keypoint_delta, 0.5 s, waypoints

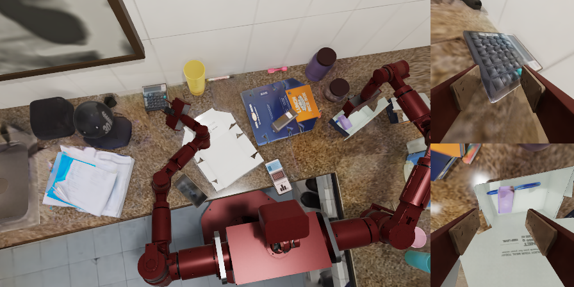R 626 1207 423, 9 99 -14, 86 -1 51, 55. L -251 1316 493, -67 45 58, 40 -44 80, 47. Camera 1345, 0 98 22, 100 0 0

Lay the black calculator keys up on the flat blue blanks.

R504505500498498499498499498 L500493504502508496502500502
